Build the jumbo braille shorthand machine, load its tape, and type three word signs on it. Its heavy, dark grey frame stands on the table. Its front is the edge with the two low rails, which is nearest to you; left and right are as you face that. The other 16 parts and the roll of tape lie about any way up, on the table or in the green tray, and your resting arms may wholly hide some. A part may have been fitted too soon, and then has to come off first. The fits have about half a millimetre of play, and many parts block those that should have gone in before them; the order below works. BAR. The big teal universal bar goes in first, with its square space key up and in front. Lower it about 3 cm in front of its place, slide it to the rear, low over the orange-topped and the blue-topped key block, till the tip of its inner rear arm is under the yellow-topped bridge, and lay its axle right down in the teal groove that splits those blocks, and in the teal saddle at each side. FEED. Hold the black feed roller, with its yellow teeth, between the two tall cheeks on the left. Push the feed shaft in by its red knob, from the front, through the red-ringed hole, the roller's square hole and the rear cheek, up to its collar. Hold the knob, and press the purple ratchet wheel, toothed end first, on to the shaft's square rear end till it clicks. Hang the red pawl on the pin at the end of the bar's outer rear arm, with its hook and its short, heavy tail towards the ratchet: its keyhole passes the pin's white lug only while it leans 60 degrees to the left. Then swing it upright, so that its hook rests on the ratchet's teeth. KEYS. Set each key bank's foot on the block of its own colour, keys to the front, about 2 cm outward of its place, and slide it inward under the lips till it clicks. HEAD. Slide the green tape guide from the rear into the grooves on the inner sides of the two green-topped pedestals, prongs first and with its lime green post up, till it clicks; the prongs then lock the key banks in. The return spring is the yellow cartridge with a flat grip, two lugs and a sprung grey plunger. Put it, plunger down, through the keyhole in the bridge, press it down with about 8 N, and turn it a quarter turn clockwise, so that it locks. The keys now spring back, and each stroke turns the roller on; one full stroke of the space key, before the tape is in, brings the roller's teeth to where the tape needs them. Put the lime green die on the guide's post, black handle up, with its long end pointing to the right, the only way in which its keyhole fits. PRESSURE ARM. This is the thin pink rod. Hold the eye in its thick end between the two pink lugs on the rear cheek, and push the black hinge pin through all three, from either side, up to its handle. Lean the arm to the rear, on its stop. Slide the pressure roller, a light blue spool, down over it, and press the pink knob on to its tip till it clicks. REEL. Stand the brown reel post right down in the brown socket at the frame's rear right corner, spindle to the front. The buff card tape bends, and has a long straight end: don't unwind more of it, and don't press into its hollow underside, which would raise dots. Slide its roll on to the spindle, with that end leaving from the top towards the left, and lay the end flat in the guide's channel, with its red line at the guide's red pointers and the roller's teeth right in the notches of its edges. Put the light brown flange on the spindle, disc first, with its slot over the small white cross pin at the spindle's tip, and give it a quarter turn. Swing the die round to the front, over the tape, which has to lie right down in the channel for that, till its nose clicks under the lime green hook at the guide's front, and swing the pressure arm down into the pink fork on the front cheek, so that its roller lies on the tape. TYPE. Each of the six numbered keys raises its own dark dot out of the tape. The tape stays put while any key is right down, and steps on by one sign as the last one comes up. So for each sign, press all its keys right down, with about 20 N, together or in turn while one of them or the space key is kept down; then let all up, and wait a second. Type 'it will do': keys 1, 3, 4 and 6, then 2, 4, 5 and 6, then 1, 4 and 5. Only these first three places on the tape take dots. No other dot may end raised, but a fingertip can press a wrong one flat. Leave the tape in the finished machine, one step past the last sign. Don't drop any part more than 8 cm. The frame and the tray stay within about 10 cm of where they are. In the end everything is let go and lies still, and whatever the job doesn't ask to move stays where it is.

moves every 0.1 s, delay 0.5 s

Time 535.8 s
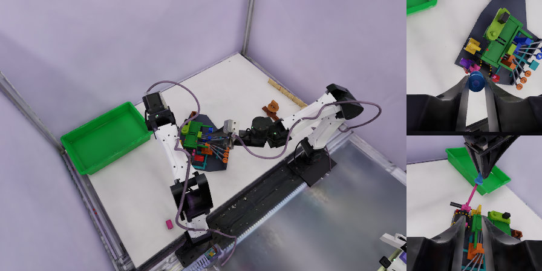C557 R503699377401505510508466594023 L465709391495580560592480533024

L501503499
L500503499
L499504498
L499504498
L500505498
L501508498498500499490
L501511498497500498490
L501511498497500498490
L501511498497500498490
L501511497497500498490
L501511497496499498490
L501511497496499498490
L501511497496499498490
L501510497497499498490
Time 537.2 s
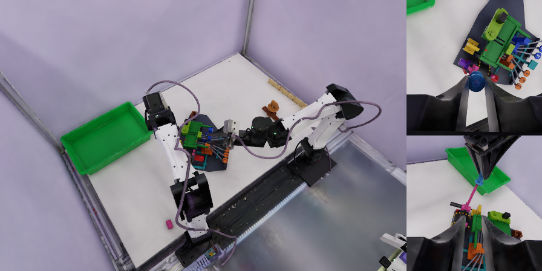C557 R503699377401505510508466594023 L466709392496580560592480532024

L501510497497500498490
L501510497497500499490
L501510496496500498490
L501510496496500498490
L501510496496500498490
L502510496496500498490
L500501498499500499490
L497492499501500500490
L496490497502499501490
L496488495502499503490
L497489494502499503490
L497489494502499503490
L498491494502499503490
L499492494502499503490
L499493494502499503490
L499494494502499503490
L499494494502499502490
L498494494
L498494495
L499494495
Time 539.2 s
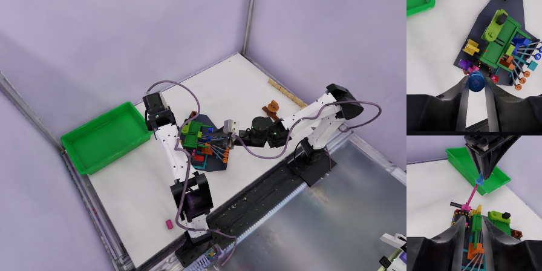C557 R503699377401505510508466594023 L466709392496579561592480532024

L499494495
L499494495
L499494495
L499494496
L499495497
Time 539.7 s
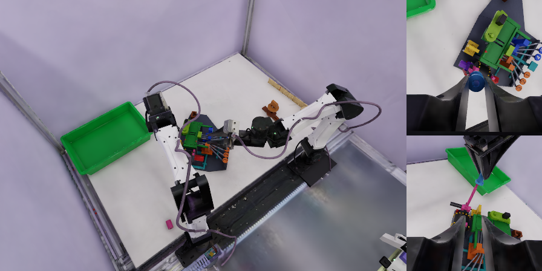C557 R503699377401505510508466594023 L466709392496578562593480532024

L499495499
L499495500
L498495502
L498495502
L498495503
L499495503
